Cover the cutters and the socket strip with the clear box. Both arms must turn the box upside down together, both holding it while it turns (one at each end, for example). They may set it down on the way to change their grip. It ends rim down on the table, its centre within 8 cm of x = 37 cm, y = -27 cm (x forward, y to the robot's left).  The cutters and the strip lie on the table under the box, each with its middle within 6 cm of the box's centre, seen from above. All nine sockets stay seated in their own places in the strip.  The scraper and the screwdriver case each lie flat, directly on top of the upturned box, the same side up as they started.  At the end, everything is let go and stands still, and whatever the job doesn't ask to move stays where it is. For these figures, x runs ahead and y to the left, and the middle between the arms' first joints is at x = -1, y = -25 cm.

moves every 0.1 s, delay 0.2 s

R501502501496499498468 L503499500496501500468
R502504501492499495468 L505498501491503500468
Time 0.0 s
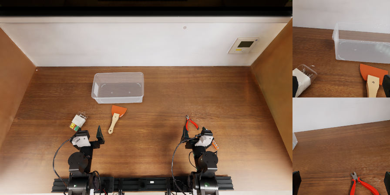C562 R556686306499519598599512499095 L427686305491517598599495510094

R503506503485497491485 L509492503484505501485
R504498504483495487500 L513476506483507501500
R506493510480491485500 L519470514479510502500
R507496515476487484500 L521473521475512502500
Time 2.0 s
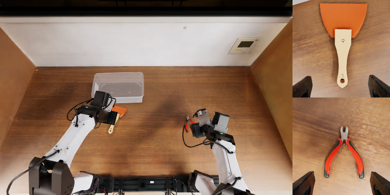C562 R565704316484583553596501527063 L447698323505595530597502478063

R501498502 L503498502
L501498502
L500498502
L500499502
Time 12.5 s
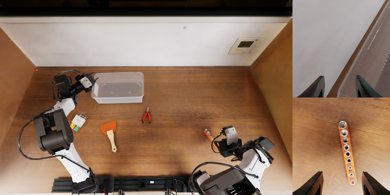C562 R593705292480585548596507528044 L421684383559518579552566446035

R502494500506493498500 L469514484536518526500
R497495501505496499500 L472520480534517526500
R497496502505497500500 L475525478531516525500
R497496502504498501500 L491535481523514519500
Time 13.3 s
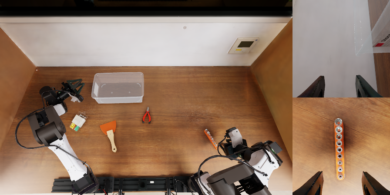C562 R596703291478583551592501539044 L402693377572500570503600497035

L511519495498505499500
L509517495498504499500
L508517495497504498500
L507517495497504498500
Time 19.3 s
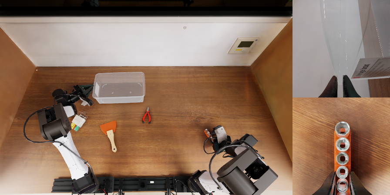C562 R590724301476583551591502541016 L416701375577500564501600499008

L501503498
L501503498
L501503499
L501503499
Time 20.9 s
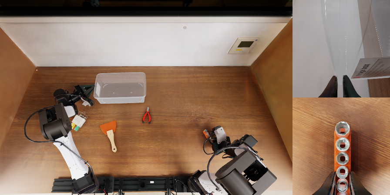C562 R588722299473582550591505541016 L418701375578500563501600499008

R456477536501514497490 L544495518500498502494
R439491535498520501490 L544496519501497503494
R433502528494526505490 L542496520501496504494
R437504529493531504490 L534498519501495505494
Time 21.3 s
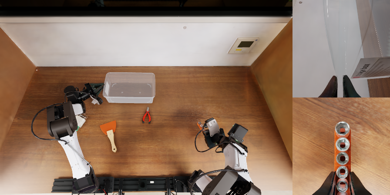C562 R574711309477580555590496543016 L434701378581501559500600497008

R442503532494534503490 L527499518502495505494
R446502535496536501490 L517501516503494505494
R449499540497536499490 L510502514503494504494
R447487552503536498490 L503501513502495503507
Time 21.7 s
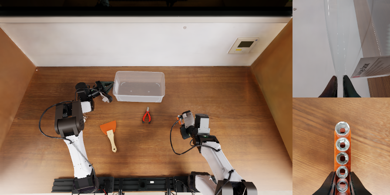C562 R545714317480583552594502534016 L447701381581504558497600497008

R444481558508535498490 L499501511501495503500
R449486553509532498490 L496501510501495502500
R454492547508529498490 L496500510501495502500
R474504537508523498490 L496501510501495502500
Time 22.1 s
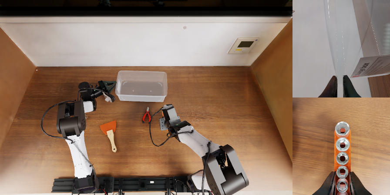C562 R522716327492587549599501513016 L450701382581505558496600498008

R487512530509518499490 L496501510501495502500
R500514521509513498490 L496500510501495502500
R502511517508509497490 L495500508501496501500
R503504513506507497490 L495501506500497501500
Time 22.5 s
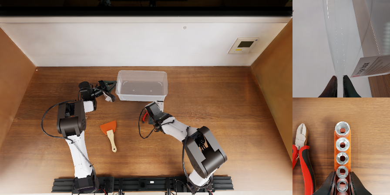C562 R512722335500587550600501497016 L450701382581505559495600498008

R505502508504506496490 L495501504
R506502506503505495490 L496501502
R506502506503505495490 L497501501
R506502507503505495490 L498501500
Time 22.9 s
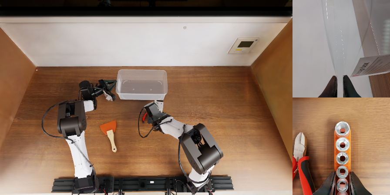C562 R512724337501585553600503494016 L450701384579506561493600498008

R505501507503504495490 L498501500
R505501506503504496490
R504501505502503497490
R503500504
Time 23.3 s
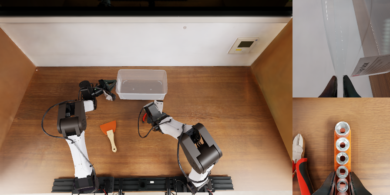C562 R512724337504584554600500492016 L450701384579506561493600498008

R501500502
hold
hold
hold
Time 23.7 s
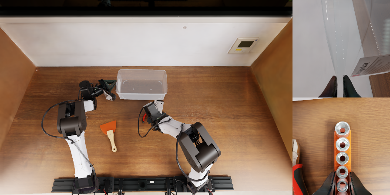C562 R513724338507583556599498490016 L450701384579506561493600498008

hold
L501501499500500499519
L501501499500500499519
L501501498500501499510
L502500497
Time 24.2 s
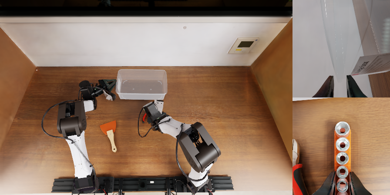C562 R513724338507583556599498490016 L449701385578507562493600498020

L502499497
L502499497
L502500497501505500500
L502501497500508499500
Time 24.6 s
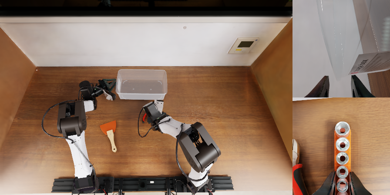C562 R513724338507583555599498490016 L449702385578506563494600497026

L501499498500512498500
L499496499501516497500
L498494499501518496500
L498494497500520496500
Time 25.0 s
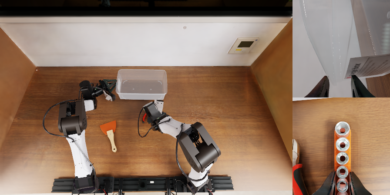C562 R513724338507583555599498490016 L450703385582506557495600497026

L500496495499519496500
L501495494500518497500
L503495494500513498500
L505495495500508499500
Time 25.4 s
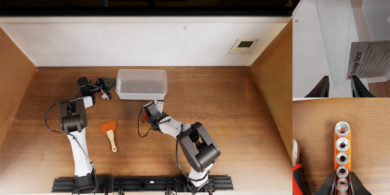C562 R513724338507583555599498490016 L449703385590502543499600498026

L506494497500504499500
L506495499
L504496500
L502497500
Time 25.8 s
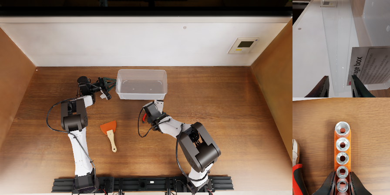C562 R513724338507583555599498490016 L450702384593500536501600498026

L502498500
L502498500
L502498500
L502498500
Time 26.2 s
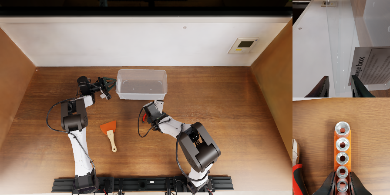C562 R513724338507583555599498490016 L450702384593500536501600497026

L502498500
L502498500
L502498500
hold
hold
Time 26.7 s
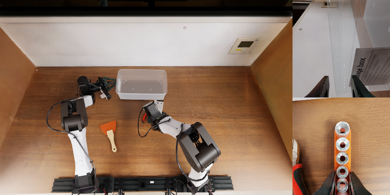C562 R513724338507583555599498490016 L450702384594500535501600497026

hold
hold
L500499501501500500475
L499499501500500500475
L500500500499500500493
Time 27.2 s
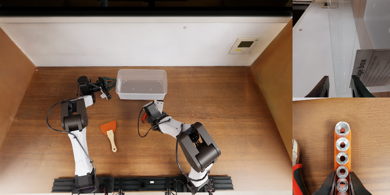C562 R513724338507583555599498490016 L451701384594500535501600498017

L500503500499500500494
L500501500499500500494
L500501500499500500494
hold
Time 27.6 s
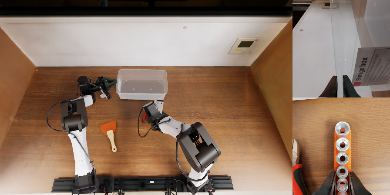C562 R513724338507583555599498490016 L451701384594500535501600498008

hold
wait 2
R500499500500500500527
R500499500500500500527
R500499501501500500520
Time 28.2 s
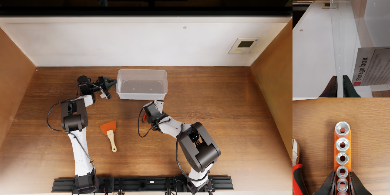C562 R513724338507583555599498490019 L451701384594500535501600499008

R500498502
R500498502
R501498502
R501489502
R501480501
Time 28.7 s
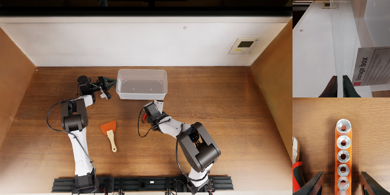C562 R513724338506584555600499490042 L451701384594500535501600499008

R501461502
R498441505503500502500
R491436522507489507500
R486441534508478511500
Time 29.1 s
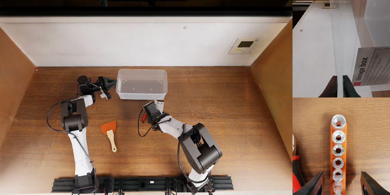C562 R514721336509586551599495491042 L451701384594500535501600499008

R488457538509467510492
R489467538511459508492
R489466534517455505500
R488462531521453503500
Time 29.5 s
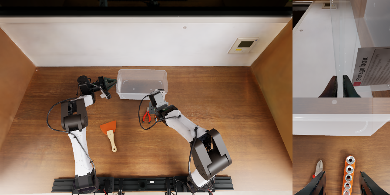C562 R512705348491580559600506507037 L451701384594500535501600499008

R493461525526454499500
R497460521530457496500
R501465520532459494500
R504470518533461492500
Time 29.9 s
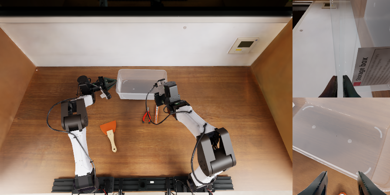C562 R512694361463564567589503546035 L451701384594500535501600499008

R507478522534463491500
R508484525534464490500
R511491524535466489500
R514493522538468488500
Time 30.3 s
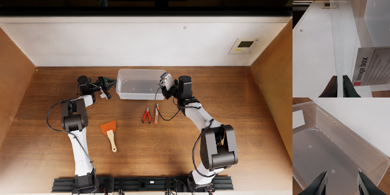C562 R517683371443542571569477569035 L451701384594500535501600499008

R519498517539471487500 L503498499
R523502512539473486500 L507495498500501501494
R527507506539475486500 L512495498
R530509502540476485500 L516495497501501503494
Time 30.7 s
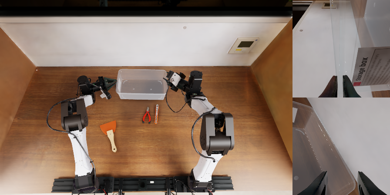C562 R525681382429522567545442568035 L451701384594500535501600498008

R533514496540477484500 L517497497502502504494
R535517492541478484500 L517497497504502504494
R533523487540480484500 L514500497506502504494
R531528483537481485500 L510501498506502504494
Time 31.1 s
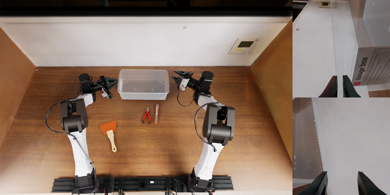C562 R537683386419507558523412542035 L454700384594503535499600493008

R515536484528483488500 L508502499505501503494
R501541486519485491500 L508503500505501503494
R491537489511489495500 L507503500503501502507
R489529492507492497500 L505502501503500502500
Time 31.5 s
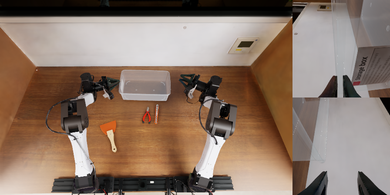C562 R547691383412501547505401510035 L455701383594505534496600496008

R492517495502495499500 L505501501
R493509496501496499500 L505501501
R493505497501496500500 L505501501
R493505497501496500500 L504501501
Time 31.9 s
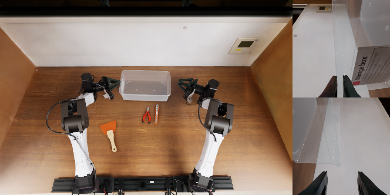C562 R546699382410501543501400503035 L456701383594505533495600497008

R493505497500497500500 L503501501
R493507497497497501500
R495507497498497501500
R497506498
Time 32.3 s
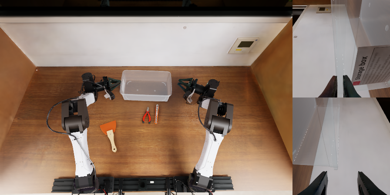C562 R546698381409500542500400500035 L457701383594505533495600498008

R500503499
hold
R500497501
R500498500
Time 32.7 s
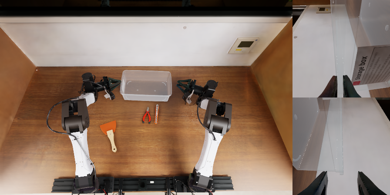C562 R544701381408500539501400503035 L457701383594505533495600498008

hold
hold
hold
R494501501500499499500
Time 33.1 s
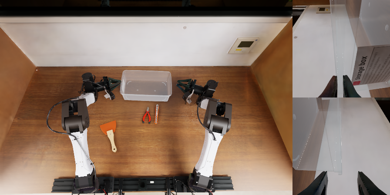C562 R544700381408500539501400502035 L457701383594505533495600499008

R487504503500498499500
R478503503502496499500
R472502503503496499500
R476505501 L500500500500500500514
R482505501
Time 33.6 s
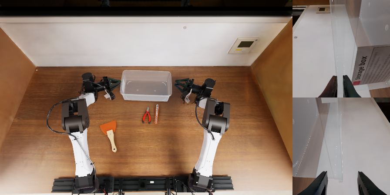C562 R540700381407500536501400504035 L457701383594505533495600499008

R492503503 L500499500500500500496
R496504503 L499495500502502499494
R496504502501501500495 L500497500501502499494
R495504501501500500495
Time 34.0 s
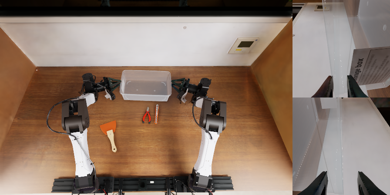C562 R535700381406500534501400503035 L457702383594507534494600497015

R495504501500500500494
R495502501499500500494
R495502501499500500494
R495501501500500500494
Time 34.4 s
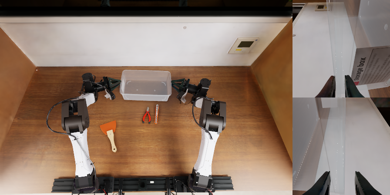C562 R535701381406500534501400502027 L457702383594506535494600498012

R495500500500500500494
R495500499500500500494
R496500499500499500494
R497500498500499500494
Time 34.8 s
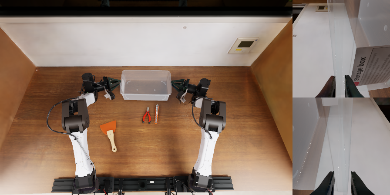C562 R535701382407500536501400503019 L457702383594506534495600498012

R497500498500499500494 L501499499500500500495
R497500498500499500495 L502499499500500500495
R497500497500498500495 L502501499500500500495
R498500497500498500495 L503501499499500500495
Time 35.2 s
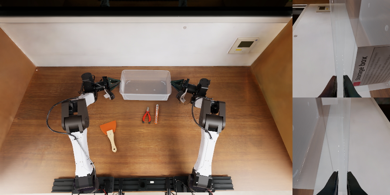C562 R535702382407500536501400503010 L456701383594505533495600499008

R498500498500498500495 L503501499499500500495
R498500498500498500495 L503501499499500500507
R498500498500499500507 L503501499
R498500498 L502501499
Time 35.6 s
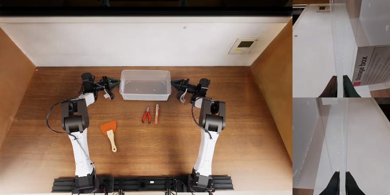C562 R535702382407500536501400503008 L456701383594505533495600499008

R498500498 L502501499
R498500498 L503501499
R498500498 L502501499
R498500498 L502501499
R498500498 L502501499
R498500498 L502501499
R498500498 L502501499
R498500498 L502501499
R499500498 L502501499
R499500498 L502501499
R499500498 L502501499
R499500498 L502501499
R502495498 L499495499
R505489498 L496490498499500499500
R504475495 L497475496500499497500
R504461492500500500500 L499461494500499495500
R503455493 L500456495499499495500
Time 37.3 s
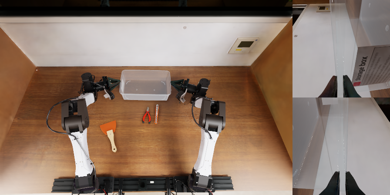C562 R535701382407500536501400503008 L456701383594505534495600499008

R504455495503501500500 L501451497500500496500
R505465498504501499500 L501456499503500498500
R505476499503501499500 L501465500503500499500
R505482500504501499500 L501471500504501500500
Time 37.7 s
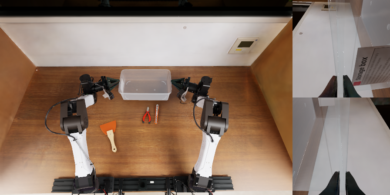C562 R534694380407501536501400506008 L456696382594502535500600495008

R505484500505501499500 L501472500505501500500
R505484500505501499500 L502472500505501500500
R505484500504501499500 L502472500505501500500
R505486500504501499500 L502474500505501501500
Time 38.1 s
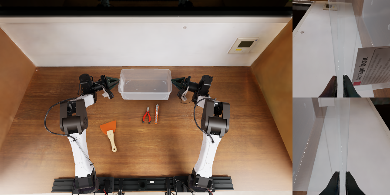C562 R534692380407501536501400507008 L456695382594501535501600493008

R504490501504501499500 L502479500505501501500
R504497501 L501486500504501501500
R504502502 L501495500
R504503503 L501498500
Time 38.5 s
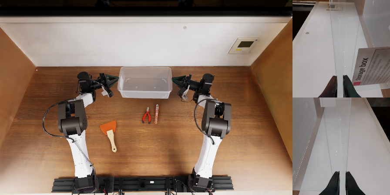C562 R534688379406501535500400503008 L456689382594501535501600496008

R504503503 L501498500
R504503503 L501498500
R503503503 L501498500
R502502503
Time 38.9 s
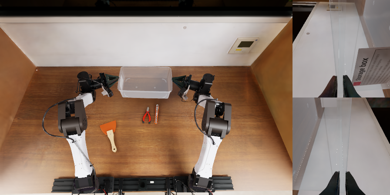C562 R534688379406501535500400502008 L456689382594501535501600496008

R502502502
R502502502
R502502502
R501502502
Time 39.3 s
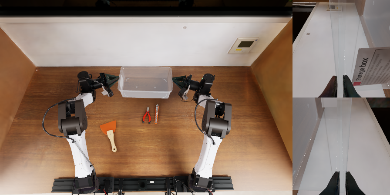C562 R535688379406501535500400502008 L456689382594501535500600497008

R501502502
R501502502
R501502502
R501502502
R501502502
R501502502
R501502501
R501502501
R501502501
R501502501
R501502501
R501502501
R501502501
R501502501
R501502501
R501499499497501501500 L500497498498500499500
R501496497495501501500 L500495497496501499500
R502492492490501502500 L501490494491502499500
R502485488488500502500 L501486491488502498500
R503472482488500502500 L502478487488503498500
R503461478488499502500 L503474484486503498500
R504460472485500503500 L503476479482504498500
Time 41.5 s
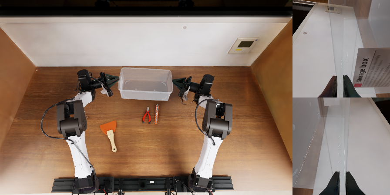C562 R535691378407504536503402518008 L457687380595503533502599484008

R505462468484500503500 L504480476481504497500
R507464461481500504500 L506482471479505497500
R507465456479500505500 L506484467476505497500
R507470455480500505500 L506487467477504497500
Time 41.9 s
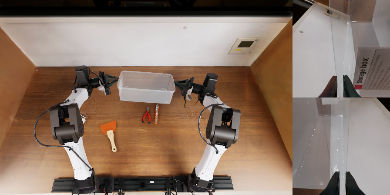C562 R536684369407509536508411545008 L458680373596509528504590456008

R506473457481500505500 L506492470480503497500
R506479460481500506500 L506500472478502497500
R506484461480500507500 L505504472475502497500
R505486463480501508500 L505506473474501498500
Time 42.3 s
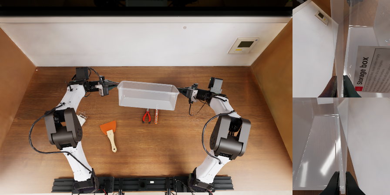C562 R539681356408517535515434573008 L460676360597515520505568427008

R505484467482501508500 L504506476475500499500
R504483470481502509500 L504508477474499499500
R504484474480503510500 L504511476471498499500
R503485480478503510500 L502515478467498499500
